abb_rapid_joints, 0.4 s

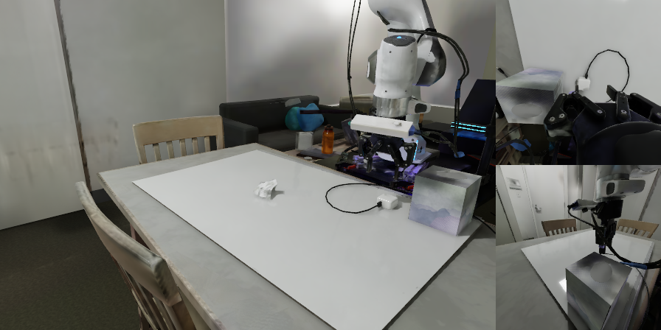R joints -44 16 67 -142 -23 139 -152, 399 183 116, -12 -4 -99, 21 -98 2, 70. Camera 1177 637 421, -55 -77 -32, -81 58 0
MoveAbsJ [-44.4,16.3,66.8,-142.1,-23.0,138.8,-152.2], vmax, fine, tool0;
g_MoveTo 69.8;

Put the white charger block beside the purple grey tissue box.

MoveAbsJ [-44.6,17.4,67.0,-140.8,-22.0,137.1,-153.8], vmax, fine, tool0;
g_MoveTo 70.0;
